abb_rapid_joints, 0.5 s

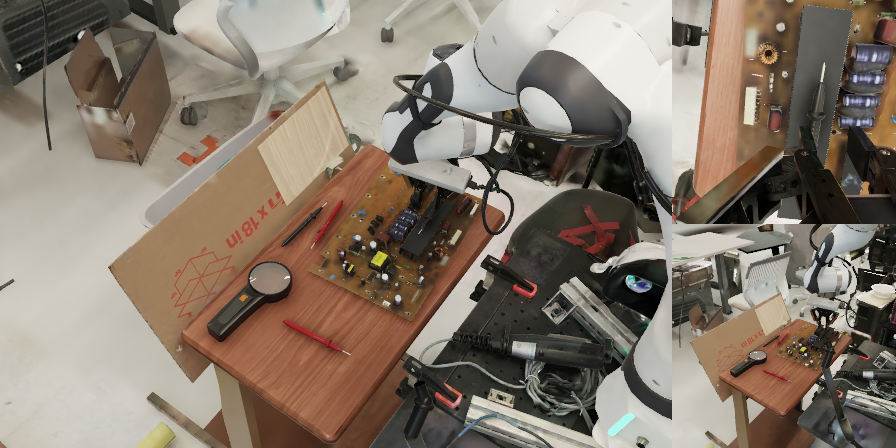R joints 22 29 -31 -131 33 152 34, 506 -106 86, -1 3 -100, 94 35 0, 31. Camera -7 684 1165, 43 -45 -78, -72 -70 0
MoveAbsJ [21.8,29.1,-31.0,-130.5,32.8,151.9,34.2], vmax, fine, tool0;
g_MoveTo 30.8;

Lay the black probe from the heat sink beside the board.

MoveAbsJ [21.4,30.3,-32.2,-130.1,33.3,152.7,37.4], vmax, fine, tool0;
g_MoveTo 30.2;
